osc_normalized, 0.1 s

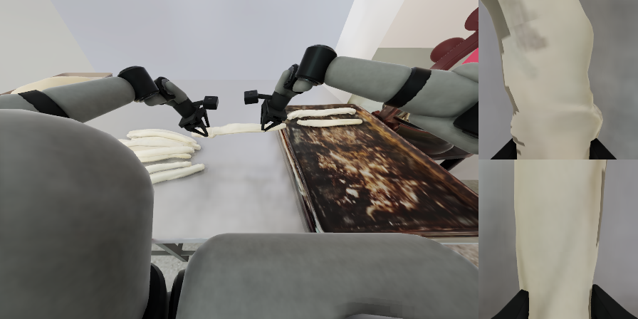R 519 -30 131, 12 32 -94, 99 -1 12, 29. L 517 184 112, 10 -46 -88, -99 8 -15, 33. Base. Camera 66 61 422, 70 0 -72, 0 -100 0

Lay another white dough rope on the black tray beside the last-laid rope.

[0.020, -0.176, 0.001, 0.009, -0.014, -0.005, 0.38, 0.022, -0.176, 0.003, 0.010, -0.016, -0.006, 0.31, 0.000, 0.000, 0.000]
